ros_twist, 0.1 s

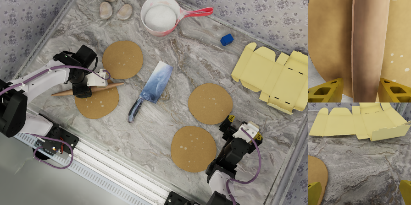R 375 -332 68, 89 -14 -44, -13 -99 5, 93. L 220 288 21, -4 -2 -100, -77 -63 4, 39. Camera 104 -94 1062, 18 10 -98, 48 -88 0

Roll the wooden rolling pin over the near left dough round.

right_twist: {linear: {x: 0.000, y: 0.000, z: 0.000}, angular: {x: 0.00, y: 0.00, z: 0.00}}
right_gripper: {position: 0.093}
left_twist: {linear: {x: 0.000, y: 0.000, z: 0.000}, angular: {x: -0.01, y: -0.01, z: 0.04}}
left_gripper: {position: 0.038}
